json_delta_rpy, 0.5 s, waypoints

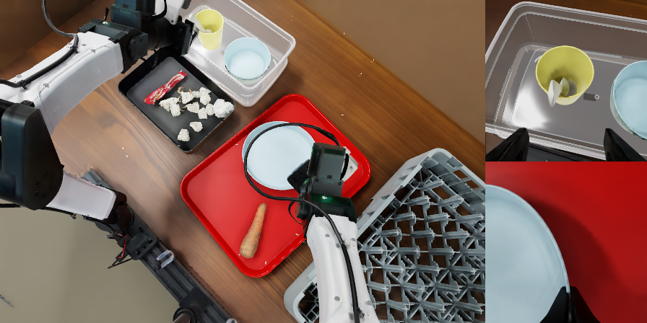R 377 -1 51, 40 21 -89, -3 -97 -24, 3. L 403 426 171, 72 19 -67, 26 -96 2, 51. Camera 142 4 772, 20 18 -96, 70 -72 1

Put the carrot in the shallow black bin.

{"right": {"position": {"x": 17.3, "y": -17.5, "z": 115.8}, "rotation": {"roll": -7.2, "pitch": -5.7, "yaw": 1.0}, "grip": 0.00}, "left": {"position": {"x": -40.1, "y": -73.7, "z": -4.5}, "rotation": {"roll": -0.7, "pitch": 3.8, "yaw": 1.5}, "grip": 0.55}}
